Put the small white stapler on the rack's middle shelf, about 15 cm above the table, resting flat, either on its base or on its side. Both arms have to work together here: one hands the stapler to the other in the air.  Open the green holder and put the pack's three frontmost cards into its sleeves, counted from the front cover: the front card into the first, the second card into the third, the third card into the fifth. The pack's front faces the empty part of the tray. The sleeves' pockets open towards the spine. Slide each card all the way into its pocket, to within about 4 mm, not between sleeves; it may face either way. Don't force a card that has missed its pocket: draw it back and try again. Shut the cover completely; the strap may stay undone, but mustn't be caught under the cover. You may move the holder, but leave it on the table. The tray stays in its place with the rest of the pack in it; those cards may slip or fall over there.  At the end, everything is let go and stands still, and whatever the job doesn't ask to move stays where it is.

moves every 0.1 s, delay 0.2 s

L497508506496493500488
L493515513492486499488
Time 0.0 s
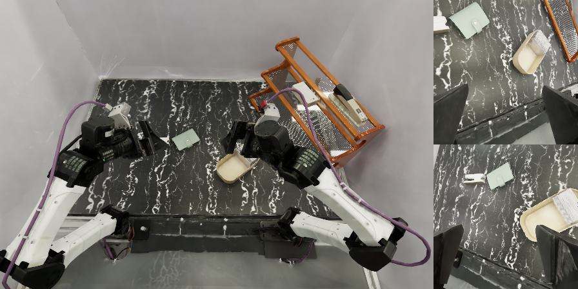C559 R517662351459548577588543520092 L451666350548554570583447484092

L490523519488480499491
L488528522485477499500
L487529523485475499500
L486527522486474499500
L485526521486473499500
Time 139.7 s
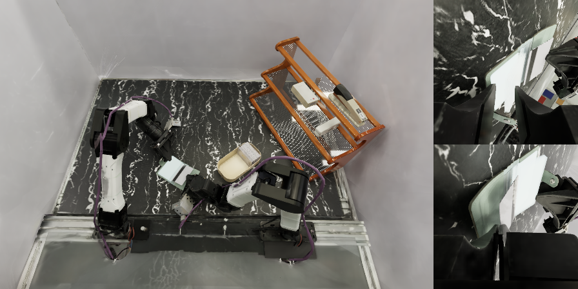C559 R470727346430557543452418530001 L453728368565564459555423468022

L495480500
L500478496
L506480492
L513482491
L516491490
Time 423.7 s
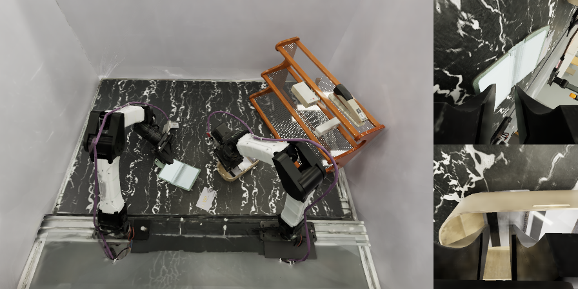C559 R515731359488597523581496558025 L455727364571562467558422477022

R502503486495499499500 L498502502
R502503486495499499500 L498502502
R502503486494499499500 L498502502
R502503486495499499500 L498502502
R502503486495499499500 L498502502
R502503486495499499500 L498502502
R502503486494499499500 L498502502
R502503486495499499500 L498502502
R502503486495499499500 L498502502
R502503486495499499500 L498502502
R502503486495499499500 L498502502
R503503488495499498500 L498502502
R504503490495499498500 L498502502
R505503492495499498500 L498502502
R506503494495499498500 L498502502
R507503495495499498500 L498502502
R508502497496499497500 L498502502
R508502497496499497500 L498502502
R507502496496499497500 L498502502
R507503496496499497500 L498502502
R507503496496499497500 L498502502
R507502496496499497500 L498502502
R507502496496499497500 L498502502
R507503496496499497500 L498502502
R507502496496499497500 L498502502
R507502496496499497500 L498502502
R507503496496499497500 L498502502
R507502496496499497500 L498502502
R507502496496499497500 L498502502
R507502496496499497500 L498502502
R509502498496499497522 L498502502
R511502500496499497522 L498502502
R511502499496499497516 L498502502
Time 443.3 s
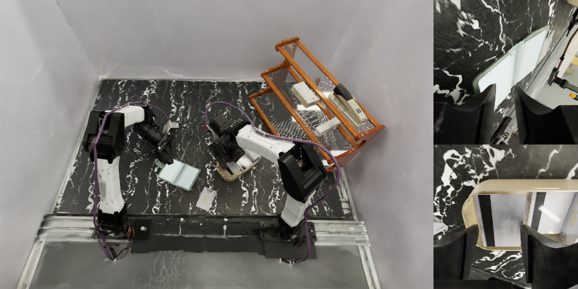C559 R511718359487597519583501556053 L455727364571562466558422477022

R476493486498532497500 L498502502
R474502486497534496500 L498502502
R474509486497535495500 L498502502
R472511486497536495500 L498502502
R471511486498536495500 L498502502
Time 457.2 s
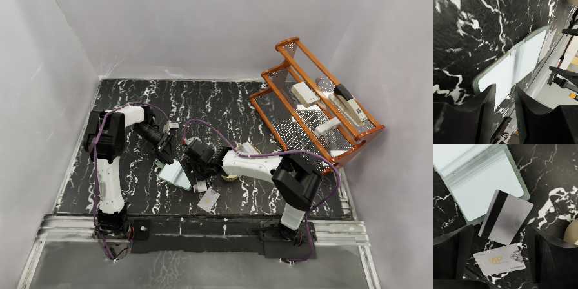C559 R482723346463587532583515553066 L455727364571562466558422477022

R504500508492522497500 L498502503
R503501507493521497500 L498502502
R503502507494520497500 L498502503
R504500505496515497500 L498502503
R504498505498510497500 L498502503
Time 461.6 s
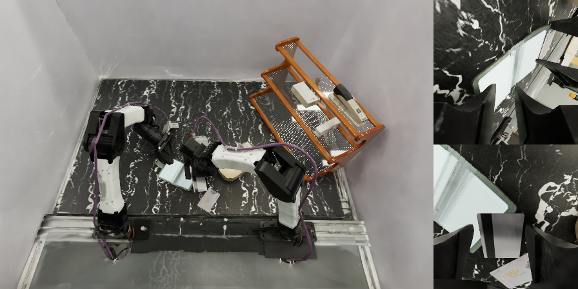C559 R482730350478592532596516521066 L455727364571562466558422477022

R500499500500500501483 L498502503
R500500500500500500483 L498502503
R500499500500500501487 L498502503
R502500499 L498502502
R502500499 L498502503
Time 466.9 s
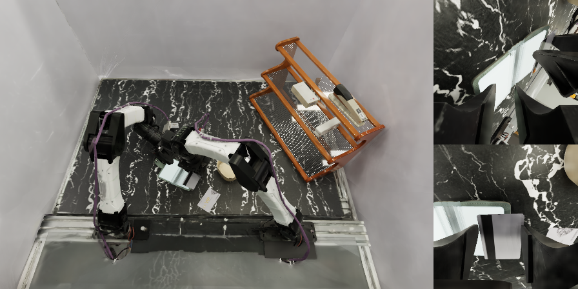C559 R481728352519596518589491455053 L455727364571562466558422477022

L498502503
L498502503
R499501499 L498502503
R499503499 L498502503
R499504499 L498502503
R499505499 L498502503
R498505499 L498502503
R498506499 L498502503
R498505499 L498502503
R498505499 L498502503
R498504499 L498502503
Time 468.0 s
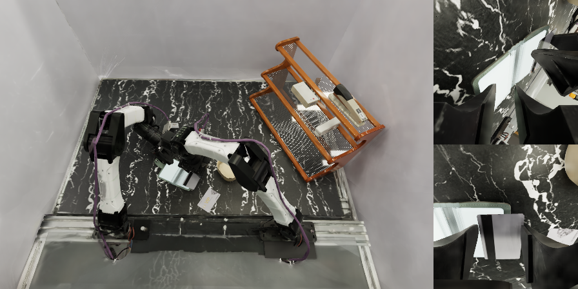C559 R481728352520596518589490455053 L455727364571562466558422477022

R498504499 L498502503
R498504499 L498502503
R498504499 L498502503
R498504499 L498502502
R499504499 L498502503
R501503499 L498502503
R501503499 L498502503
R502503498 L498502503
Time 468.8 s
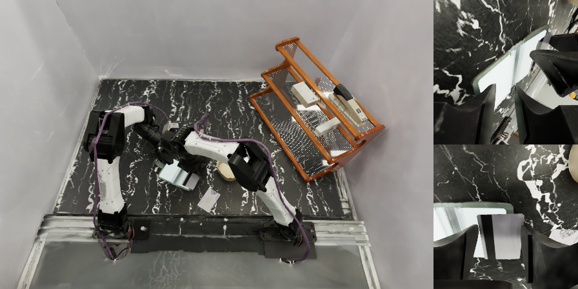C559 R480729352519597518589491455053 L455727364571562466558422477022

R502503498 L498502503
R502503498 L498502503
R502503498 L498502503
R502503498 L498502503
R502499498499500500539 L498502503
R502496498499499500539 L498502503
R501489498499500500530 L498502503
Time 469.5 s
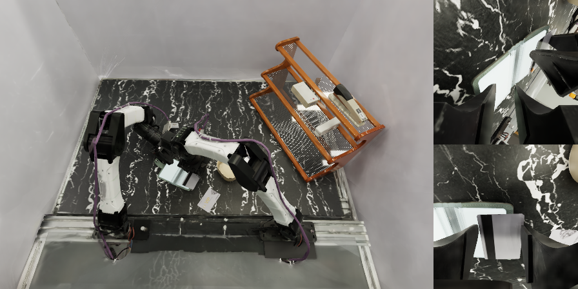C559 R481729352519597518589491455075 L455727364571562466558422477022

R501482500 L498502503
R501474500500498500500 L498502503
R501468500 L498502503
R500467500503491502500 L498502503
R501469498505484503500 L498502503
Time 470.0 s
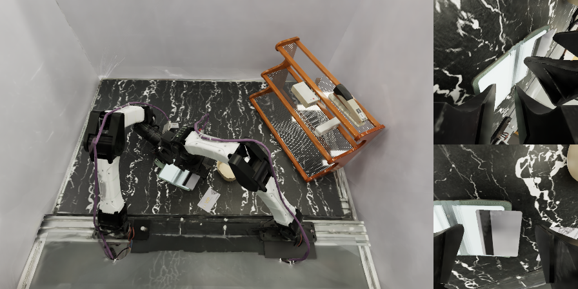C559 R480727352519597517589491455091 L455727364571562466558422477022

R502471497507478504500 L498502503
R501470499509475505500 L498502503
R498469503511474507500 L498502503
R496472507512474508500 L498502503
R496474507513474508500 L498502503
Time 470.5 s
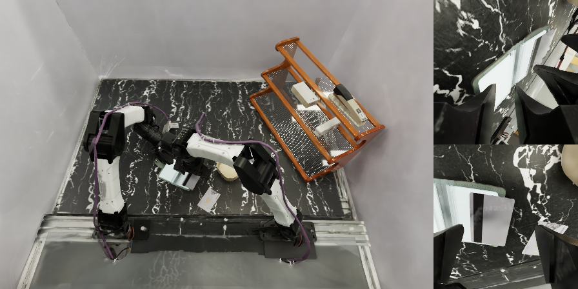C559 R482724348514597521596492474091 L455727364571562466558422477022

R495475508513473508500 L498502503
R493474509514473508500 L498502503
R492473509514473508500 L498502503
R492474509514474509500 L498502503
R492475509514474509500 L498502503
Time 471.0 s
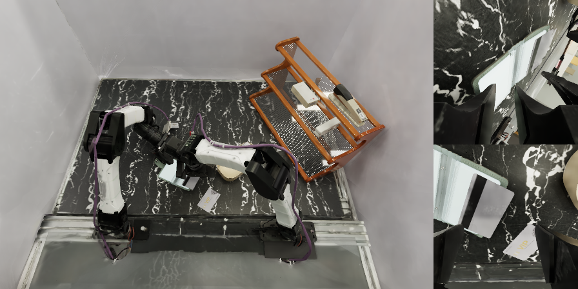C559 R483722345500596529600498506091 L455727364571562466558422477022

R492477509513474509500 L498502503
R490477509513473509500 L498502503
R489479508513473510500 L498502503
R488479506512473510500 L498502503
R487479506512473511500 L498502503
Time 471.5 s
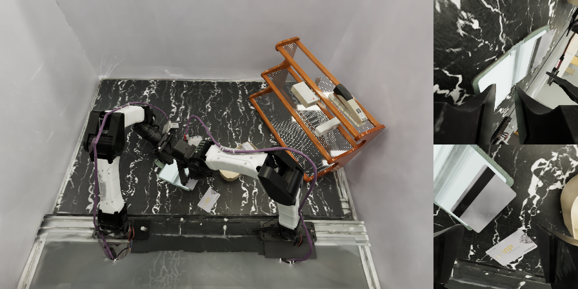C559 R485722345487593535594501534091 L455727364571562466558422477022

R485478506512472512500 L498502503
R485479506512472512500 L498502503
R485478506512472512500 L498502503
R484478507512473512500 L498502503
R484478507512473512500 L498502503
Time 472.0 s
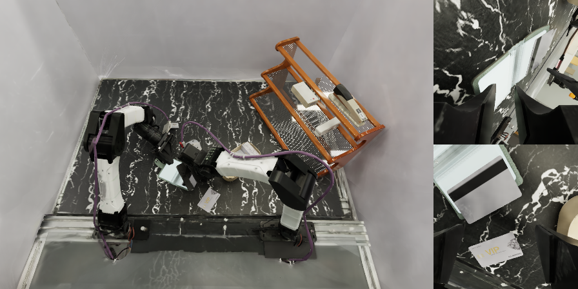C559 R486723343473590534581502558091 L455727364571562466558422477022

R484480508512473512500 L498502503
R485482509512474513500 L498502503
R486485510511478512500 L498502503
R485485511510482512500 L498502503
R483483511509486511500 L498502503
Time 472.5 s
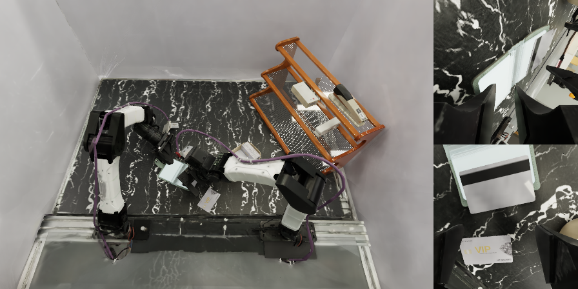C559 R486725341459587528561502580091 L455727364571562466558422477022

R483483512509488511500 L498502503
R485484512508490511500 L498502503
R487487512508490510500 L498502503
R487487512508491510500 L498502503
R486484512507493510500 L498502503
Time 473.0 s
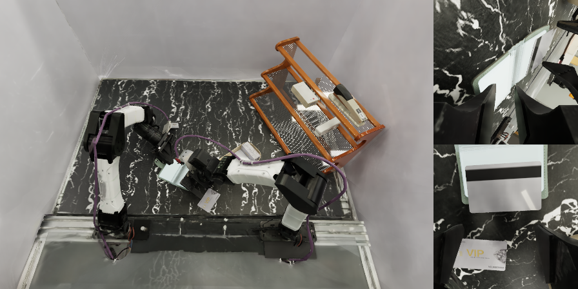C559 R485728341453585525548501587091 L455727364571562466558422477022

R486481513506495509500 L498502503
R486480513506497509500 L498502503
R487480513506498508500 L498502503
R488480512505499508500 L498502503
R489481512505499507500 L498502503
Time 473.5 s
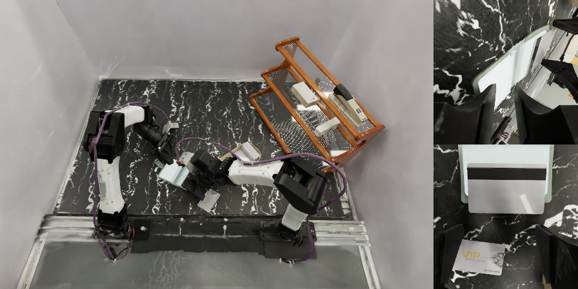C559 R484729341450583524545501589091 L455727364571562466558422477022

R490482511505499507500 L498502503
R491483508504499506500 L498502503
R492487505503499505500 L498502503
R494492503 L498502503
R497496502 L498502503
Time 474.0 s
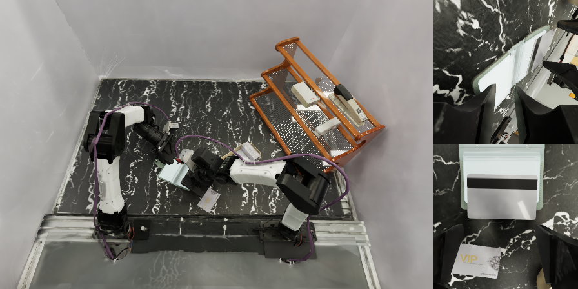C559 R482725343445579527544500590091 L455727364571562466558422477022

R498499501 L498502503
R499499501 L498502503
L498502503
L498502503
L498502503
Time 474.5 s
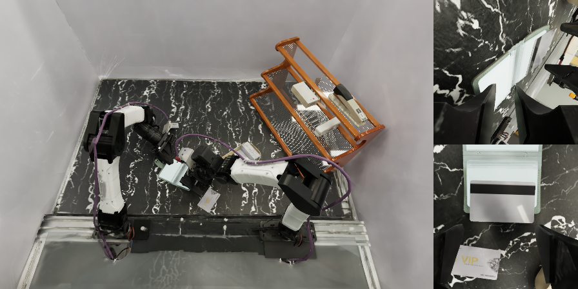C559 R481724344444578527543500590091 L455727364571562466558422477022

L498502503
L498502503
L498502503
L498502503
L498502503
L498502503
R499504500 L498502503
R498505501500501499500 L498502503
R496507502 L498502503
R495510503499502499500 L498502503
R496512502 L498502503
R497511502 L498502503
R497509502 L498502503
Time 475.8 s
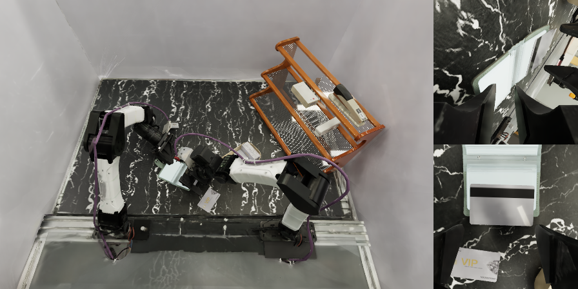C559 R480725345444579527543500590091 L455727364571562466558422477022

R496508502 L498502503
R496509502 L498502503
R496510502 L498502503
R497508501 L498502503
R498507501 L498502503
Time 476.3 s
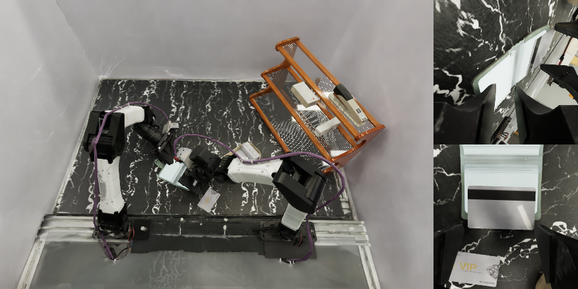C559 R480726345444579527543500590091 L455727364571562466558422477022

R498505501 L498502503
R498505501 L498502503
R499505500 L498502503
R499505500 L498502503
R499503500 L498502503
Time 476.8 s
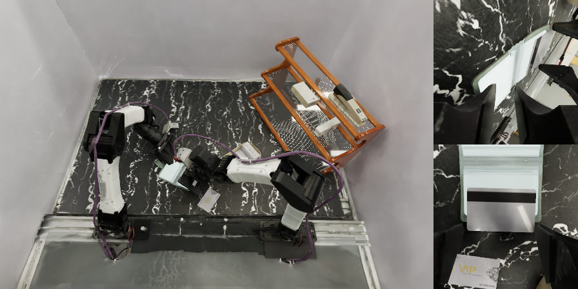C559 R479727345444579527544500590091 L455727364571562466558422477022

R500502500 L498502503
L498502503
L498502503
L498502503
L498502503
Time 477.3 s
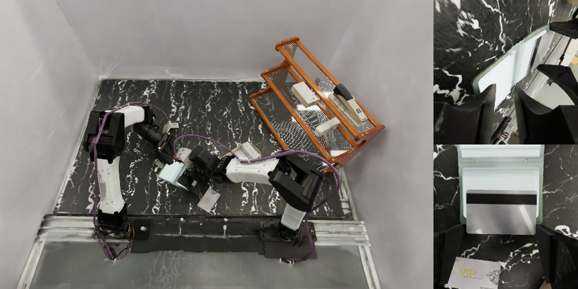C559 R479728346444578527545501589091 L455727364571562466558422477022

L498502503
L498502503
L498502503
L498502503
L498502503
R501501499500500499489 L498502503
R501501499500500499489 L498502503
R501501499500500499492 L498502503
L498502503
L498502503
L498502503
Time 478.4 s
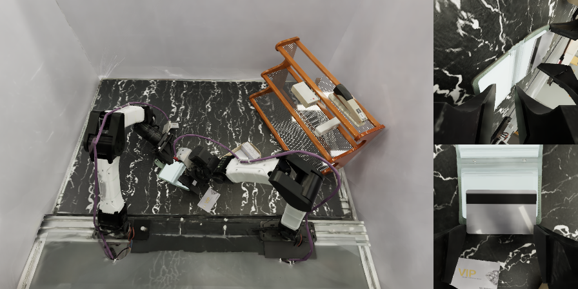C559 R479728346445578528545500589085 L455727364571562466558422477022

R501501499500500500506 L498502503
L498502503
L498502503
L498502503
L498502503
L498502503
L498502503
L498502503
L498502503
L498502503
L498502503
L498502503
R501501499 L498502503
R501501499 L498502503
R502501499 L498502503
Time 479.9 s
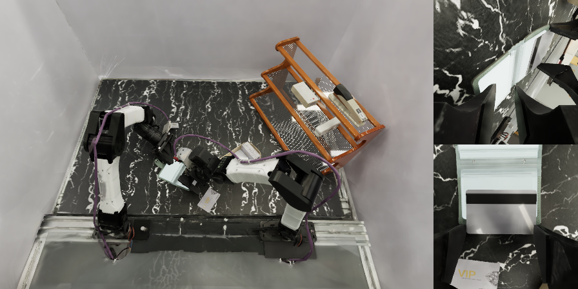C559 R479728346445578528545500589085 L455727364571562466558422477022

R501498499 L498502503
R501496499500500500500 L498502503
R500494500 L498502503
R499492500501500501500 L498502503
R497491501499499499500 L498502503
R495490502497499497500 L498502503
R491489503496499495500 L498502503
R487490505495499495500 L498502503
R484494506496499495500 L498502503
R485498505496499495500 L498502503
R485498505496499495500 L498502503
R484496505497499496500 L498502503
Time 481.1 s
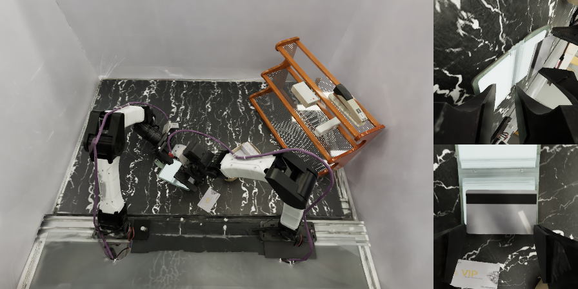C559 R476726348450583525545501589085 L455727364571562466558422477022

R486495504497499498500 L498502503
R487495503498499498500 L498502503
R488496503 L498502503
R488496503 L498502503
R488497504499499499500 L498502503
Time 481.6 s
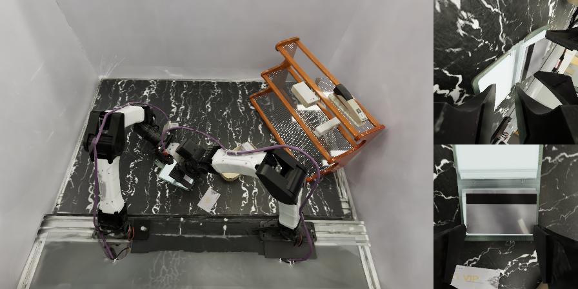C559 R473727349453585522545501589085 L455727364571562466558422477022

R488497504 L498502503
R488496504 L498502503
R490495503 L498502503
R492494503 L498502503
R492493503 L498502503
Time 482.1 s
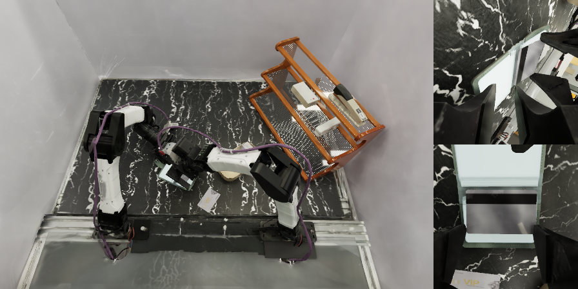C559 R471728350454586521545501589085 L455727364571562466558422477022

R492493503 L498502503
R492494503 L498502503
R493495503 L498502503
R496497501 L498502503
L498502503
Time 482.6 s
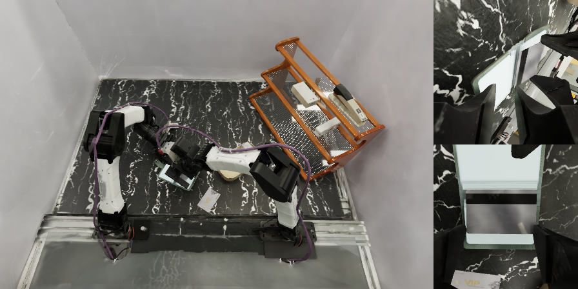C559 R469726350454586522545501589085 L455727364571562466558422477022

L498502503
L498502503
L498502503
L498502503
R497499500 L498502503
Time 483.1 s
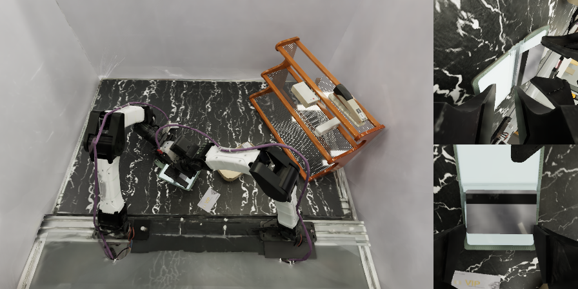C559 R469726350454586522545501589085 L455727364571562466558422477022

R496500501 L498502503
R494500501 L498502503
R494500500500500499500 L498502503
R496501500 L498502503
R498501500 L498502503
R500503500 L498502503
R501503500 L498502503
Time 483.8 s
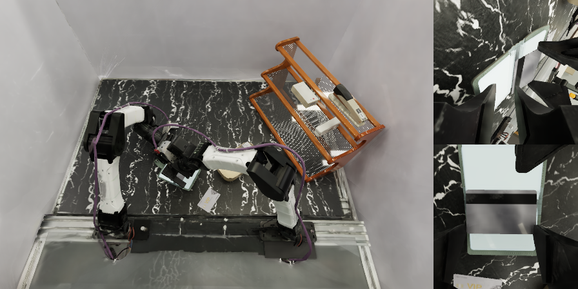C559 R467726350454586521544501590085 L455727364571562466558422477022

R501504501 L498502503
R500503501 L498502503
R500502501 L498502503
R500502501 L498502503
R500502501 L498502503
R500502501 L498502503
R500502501 L498502503
R500502501 L498502503
R500502501 L498501503
L498501503
L498501502
L498501502
L499501502
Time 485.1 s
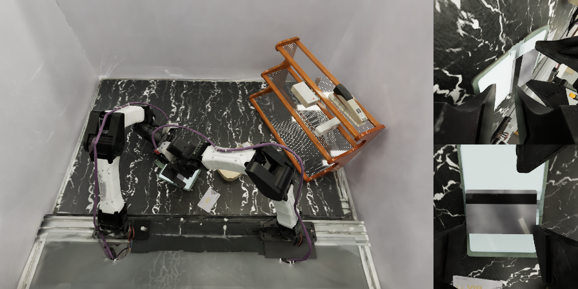C559 R467727350454586521544502590085 L455727364571562466558422477022

L499501502
L498501502
R502501500 L498501502
R503501500 L498501503
R505501500 L499501502
R506501500 L499501502
R507501499 L498501502
R507500499 L498501502
R508499498 L498501502
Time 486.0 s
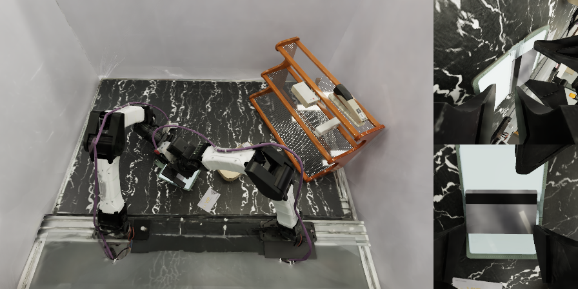C559 R467728351454586521544501590085 L455727364571562466558422477022

R508499498 L498501502
R508499498 L498501502
R508499498 L499501502
R508499498 L499501502
R508498497 L499501502
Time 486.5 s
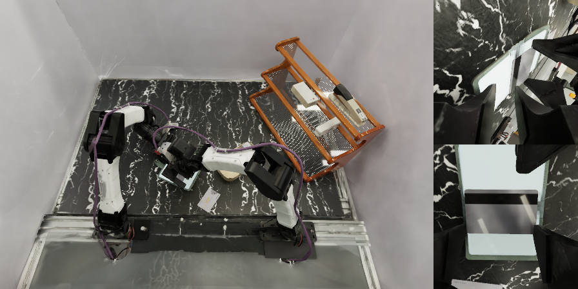C559 R467728351453586522544501590085 L455727364571562466558422477022

R508499497 L498501503
R508499497 L498501503
R508499497 L498501503
R508499497 L499501502
R506499497 L499501502
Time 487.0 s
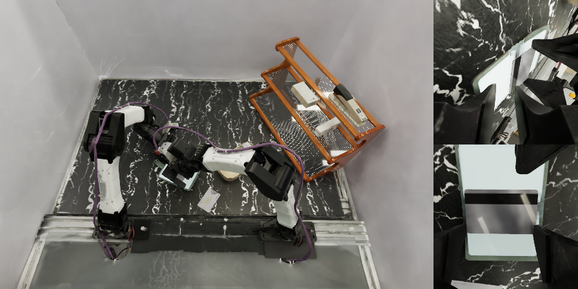C559 R467728350453585522544501590085 L455727364571562466558422477022

R505499498 L498501502
R504499499 L498501502
R503499500 L498501503
L499501502
L499501502
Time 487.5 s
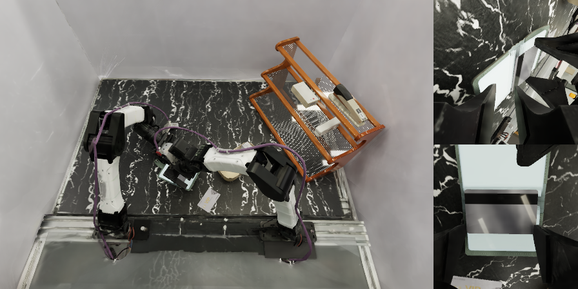C559 R468728350454586521544501590085 L455727364571562466558422477022

L498501502
L498501503
L498501503
L499501502
L499501502
L499501502
L498501503
L498501503
R499499501500500499500 L498501502
R498499501499499498500 L498501502
R498499501 L499501502
R496499501499499497500 L499501502
R493499502499499498500 L499501502
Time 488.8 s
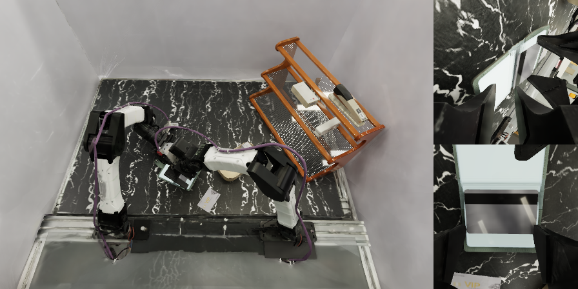C559 R470728350457588520544501590085 L455727364571562466558422477022

R492500502499499498500 L498501503
R493503501 L498501503
R494504500499499498500 L498501502
R494505500499499498500 L499501502
R493504501 L499501502
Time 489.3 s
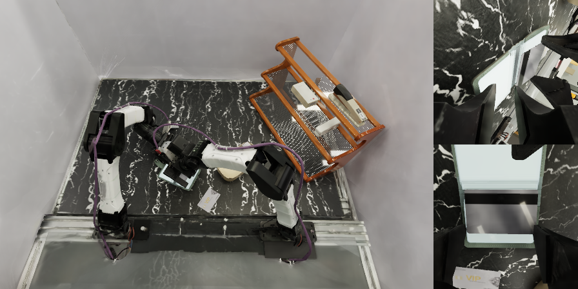C559 R470727350460590518545501590085 L455727364571562466558422477022

R494503501 L499501502
R495502500 L498501502
R494501500 L498501503
R494500500 L498501503
R495500500 L499501502
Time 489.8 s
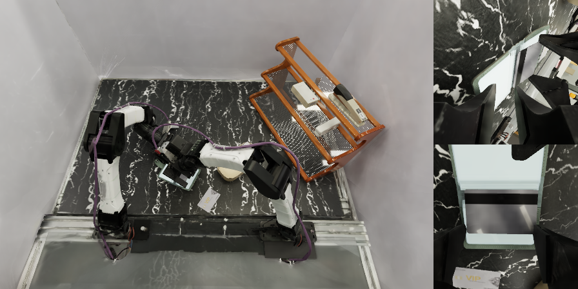C559 R470728350462591518544502590085 L455727364571562466558422477022

R497500501 L499501502
R497499501 L499501502
R497499501 L498501502
R497499501 L498501503
R498499501 L498501502
R498499500 L499501502
L499501502
L498501502
L498501503
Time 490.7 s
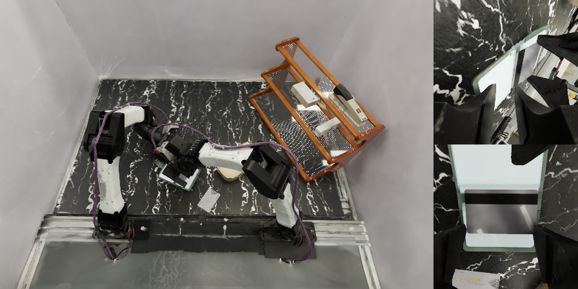C559 R469728351461590518544501590085 L455727364571562466558422477022

L498501502
L499501502
L499501502
L499501503
L498501502
R500500498 L498501503
L498501502
R500500498 L498501502
L499501502
R500500499 L499501502
L499501502
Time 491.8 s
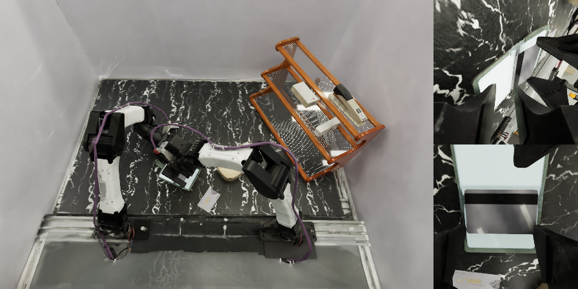C559 R468728350461590518544502590085 L455727364571562466558422477022

L498501503
L498501503
L498501502
L499501502
L499501502
L499501502
L498501502
L498501503
L498501503
L499501502
L499501502
L499501502
L498501503
R500501499 L498501503
L498501502
R499501500 L499501502
L499501502
R499502501 L498501502
R498502501 L498501502
R497502502 L498501503
R496502502 L499501502
R496502502 L499501502
R495502503 L499501502
R495501503 L498501502
R495501503 L498501503
R496501502 L498501503
R497501502 L499501502
R498501502 L499501502
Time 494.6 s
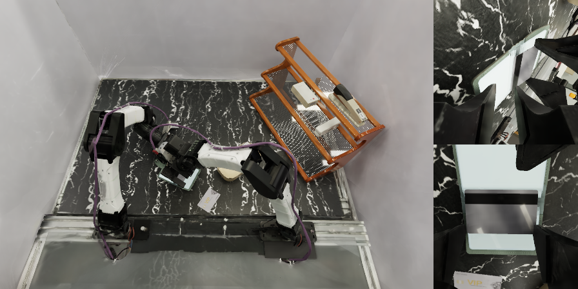C559 R467728350460590518544502590085 L455727364571562466558422477022

L499501502
L498501503
L498501502
L498501503
L499501502
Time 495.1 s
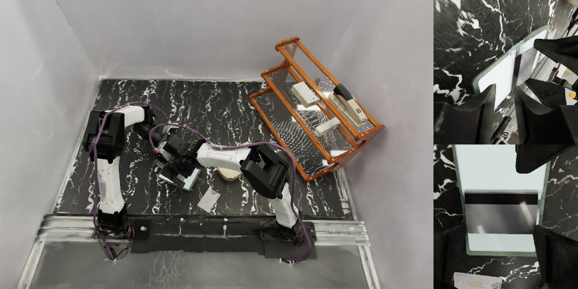C559 R467728351461590517544502590085 L455727364571562466558422477022

L499501502
L499501502
L498501503
R498500501 L498501502
R497500502 L498501502
R496500503501500501500 L499501502
R495500503 L499501502
R494499503502500503500 L499501502
R493499504502500503500 L498501503
R491499504502500504500 L498501502
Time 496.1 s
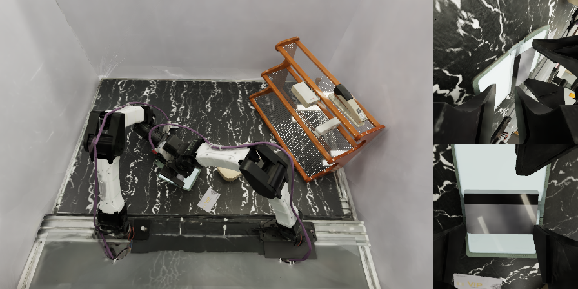C559 R466729351461590517544502590085 L455727364571562466558422477022

R490500505502500505500 L498501503
R489500505503500506500 L499501502
R488500506504500507500 L499501502
R487501507504500508500 L499501502
R486501507504500509500 L498501503
R486501507505500510500 L498501503
R485502507505500511500 L498501502
R485502508506500511500 L499501502
R485503508506500511500 L499501502
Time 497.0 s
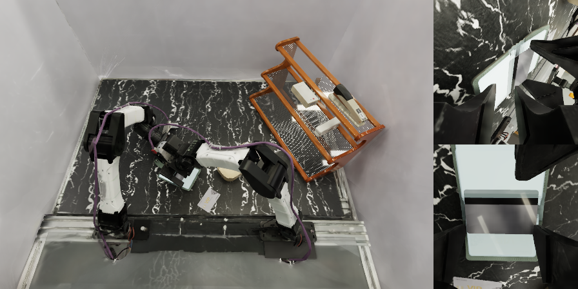C559 R465729351458589519544502590085 L455727364571562466558422477022

R485502508505500510500 L499501502
R486502507504500509500 L498501503
R487502506504500508500 L498501503
R488502506504500508500 L498501503
R488502506504500508500 L499501502
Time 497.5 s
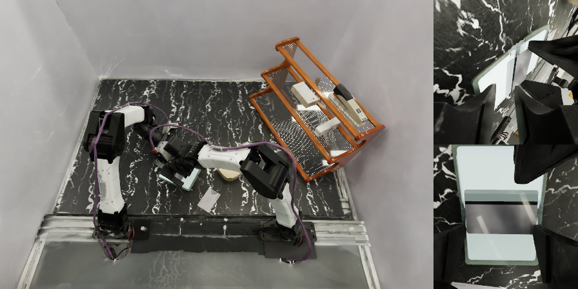C559 R465729352456587521544501590085 L455727364571562466558422477022

R489502506503500507500 L499501502
R489502505503500507500 L499501502
R489502505503500507500 L498502503
R489502505503500507500 L498501503
R490502505503500507500 L499501503
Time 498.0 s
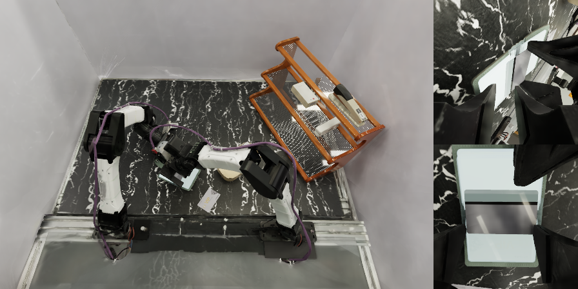C559 R464729352455587521544501590085 L455727364571562466558422477022

R490502505503500506500 L499501502
R490502505503500506500 L499501502
R490502505503500506500 L498502503
R490502505503500506500 L498501502
R490502505503500506500 L499501502
R490502505503500506500 L499501502
R490502505503500506500 L499502502
R490502505503500506500 L498501503
R490502505503500506500 L498501503
R492501504502500505500 L499501503
R494500503502500504500 L499501502
R495500502501500504500 L499501502
R497499502501500503500 L498501503
R497499502 L498501503
R498498501501500502500 L499501503
R497499501 L499501502
R496498502 L499502502
R495498502 L498502503
R494499503 L498501503
R494499503 L499501503
R493499504 L499501502
R493499504501500503500 L499502502
